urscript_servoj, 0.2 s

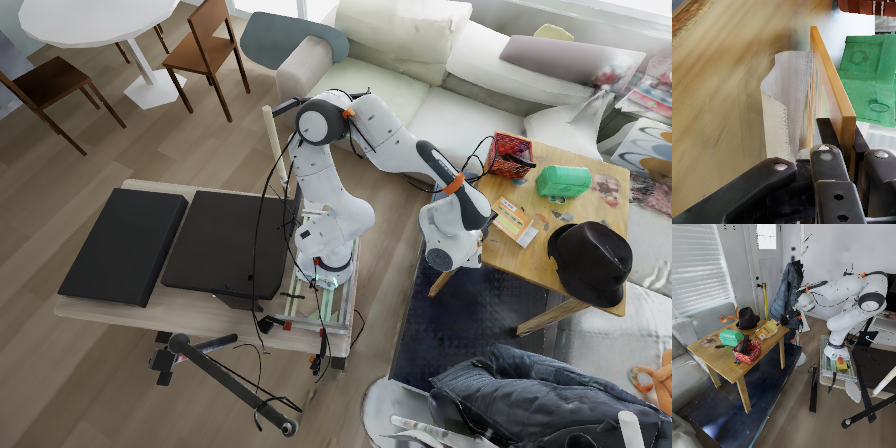R joints -53 -39 48 -158 108 110 -28, 482 127 613, 59 69 -42, 29 30 91, 7. Camera 68 -441 1499, -7 47 -88, 99 15 0
servoj([-0.9190, -0.6805, 0.8454, -2.7655, 1.8860, 1.9263, -0.4903])
rq_move(235)

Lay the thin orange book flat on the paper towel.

servoj([-0.9353, -0.6411, 0.8795, -2.7771, 1.9220, 1.9534, -0.5624])
rq_move(191)
